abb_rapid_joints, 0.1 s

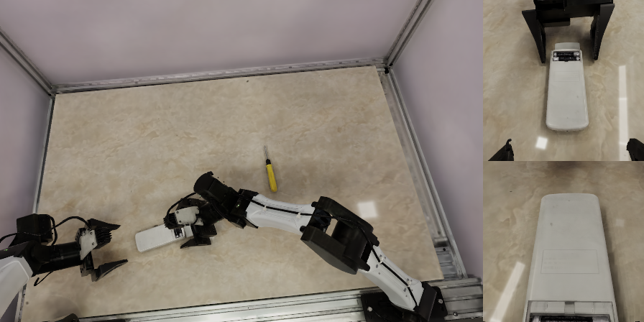R joints 56 142 98 1 -41 -30, 240 154 14, -23 83 -51, 97 26 -3, 83. L joints 13 76 30 -40 56 86, 207 301 72, 21 -80 -56, -97 -26 0, 85. Camera 53 -12 896, 39 -2 -92, -9 -100 -2
T_ROB_R: MoveAbsJ [55.7,142.4,98.1,1.4,-40.7,-29.8], vmax, fine, tool0;
T_ROB_R: g_MoveTo 83.5;
T_ROB_L: MoveAbsJ [12.8,76.4,30.0,-39.8,56.2,85.7], vmax, fine, tool0;
T_ROB_L: g_MoveTo 85.2;

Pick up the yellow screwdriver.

T_ROB_R: MoveAbsJ [55.4,137.7,98.1,-3.2,-39.5,-29.9], vmax, fine, tool0;
T_ROB_R: g_MoveTo 84.8;
T_ROB_L: MoveAbsJ [12.8,76.4,30.0,-39.8,56.2,85.6], vmax, fine, tool0;
